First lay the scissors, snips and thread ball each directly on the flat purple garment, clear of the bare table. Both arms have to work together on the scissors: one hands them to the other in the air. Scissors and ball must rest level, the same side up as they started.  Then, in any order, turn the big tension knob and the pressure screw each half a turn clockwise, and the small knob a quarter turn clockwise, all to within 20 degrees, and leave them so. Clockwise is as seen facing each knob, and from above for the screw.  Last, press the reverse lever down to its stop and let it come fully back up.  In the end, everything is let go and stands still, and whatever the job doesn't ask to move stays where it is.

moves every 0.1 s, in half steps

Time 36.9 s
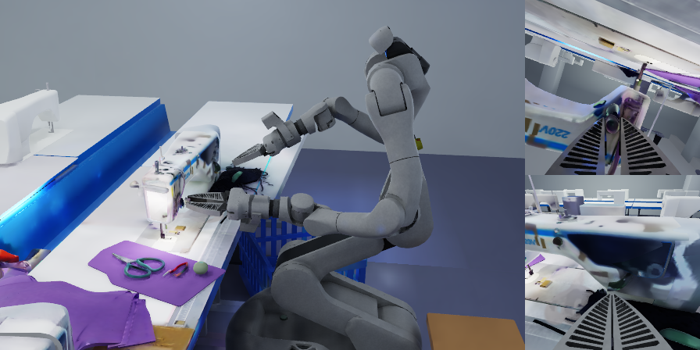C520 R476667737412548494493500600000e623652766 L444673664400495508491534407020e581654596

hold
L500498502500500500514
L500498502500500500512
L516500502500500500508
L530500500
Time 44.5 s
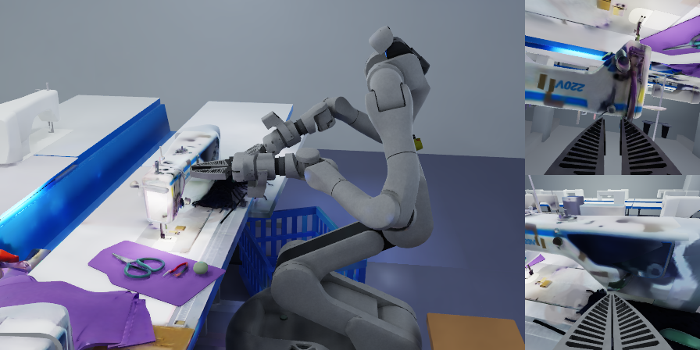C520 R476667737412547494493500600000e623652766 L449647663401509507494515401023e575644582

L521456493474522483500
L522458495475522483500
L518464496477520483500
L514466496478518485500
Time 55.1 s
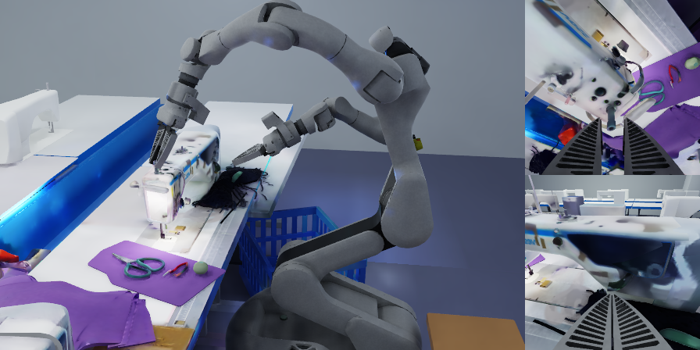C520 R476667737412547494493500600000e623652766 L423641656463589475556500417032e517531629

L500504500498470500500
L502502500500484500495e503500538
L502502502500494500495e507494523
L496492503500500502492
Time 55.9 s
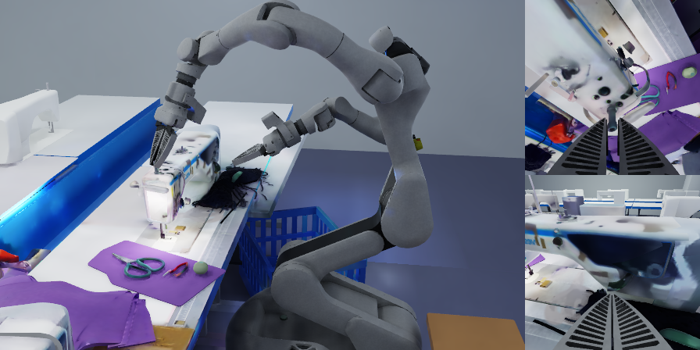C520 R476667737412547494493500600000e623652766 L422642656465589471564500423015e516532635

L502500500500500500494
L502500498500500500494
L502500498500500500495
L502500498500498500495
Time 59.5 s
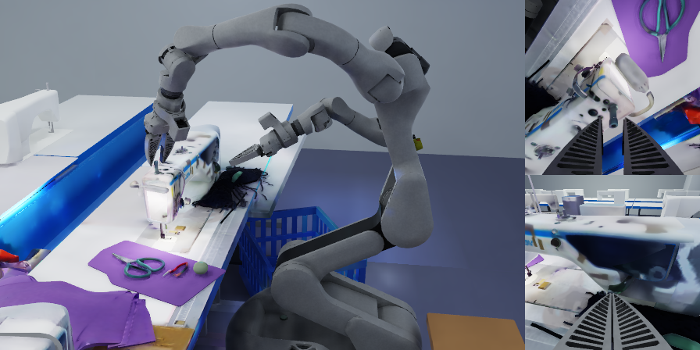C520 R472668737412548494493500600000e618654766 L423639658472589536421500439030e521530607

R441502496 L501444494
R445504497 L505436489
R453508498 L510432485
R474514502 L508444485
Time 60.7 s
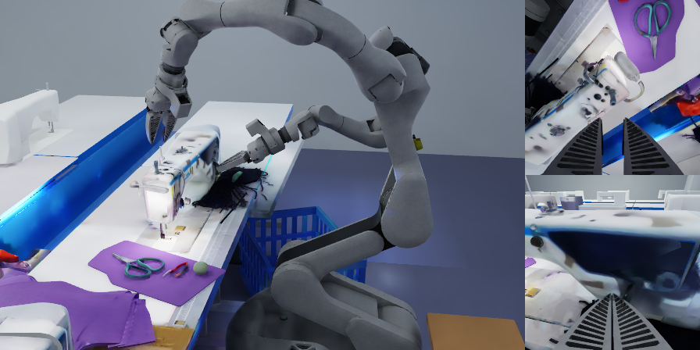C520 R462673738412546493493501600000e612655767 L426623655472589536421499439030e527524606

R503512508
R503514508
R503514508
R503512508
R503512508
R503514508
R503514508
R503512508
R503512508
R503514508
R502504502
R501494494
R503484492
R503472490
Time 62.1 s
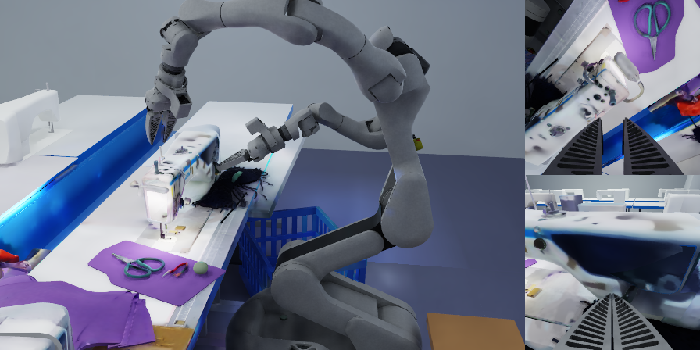C520 R462671737412547494493500600000e611655766 L425623655472589536421499439030e527524606

R522474497
R541480502
R567486501
R581488501
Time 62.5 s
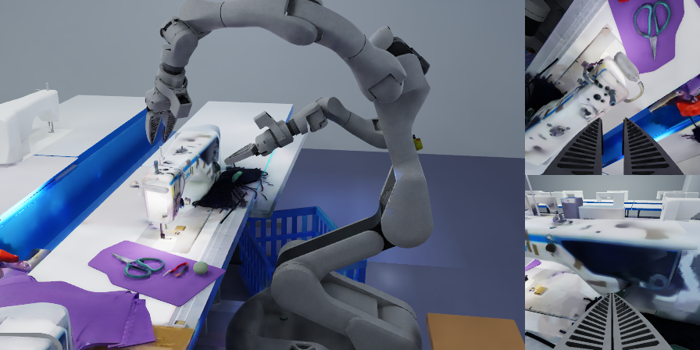C520 R471666738412547494494500600000e617654766 L425623655472589536421499439030e527524606

R585490499500500500540
R585490499498500500540
R566494499500500498526
R548498495499500496505e550474499
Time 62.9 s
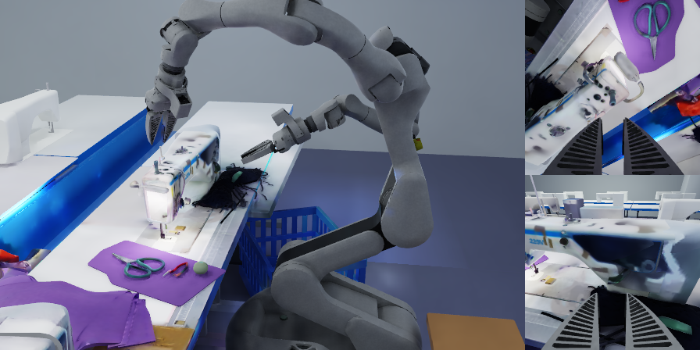C520 R485664738412547495494500600038e633647767 L425623655472589536421499439030e527524606

R524498499
R510502499
hold
hold
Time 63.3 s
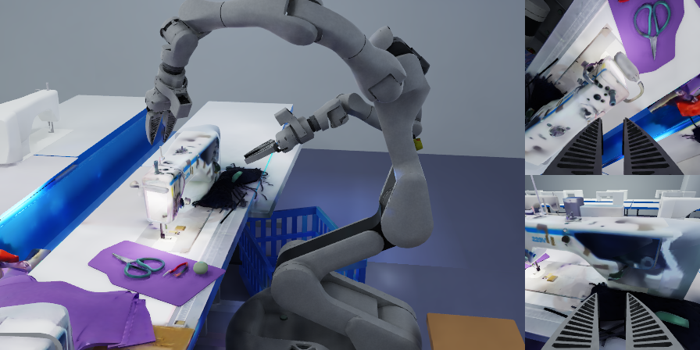C520 R487664738412547495494500600038e635646767 L425623655472589536421499439030e527524606

hold
hold
hold
hold
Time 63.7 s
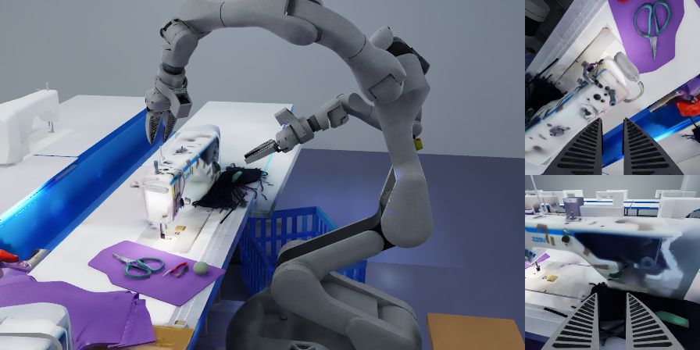C520 R487664738412547495494500600038e635646767 L425623655472589536421499439030e527524606

hold
hold
hold
hold
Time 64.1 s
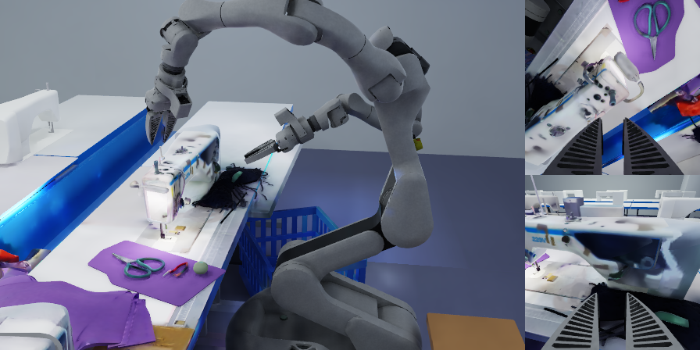C520 R487664738412547495494500600038e635646767 L425623655472589536421499439030e527524606

hold
hold
hold
hold
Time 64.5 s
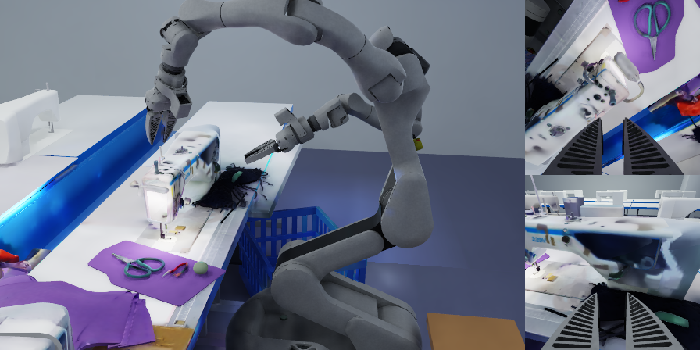C520 R487664738412547495494500600038e635646767 L425623655472589536421499439030e527524606

done
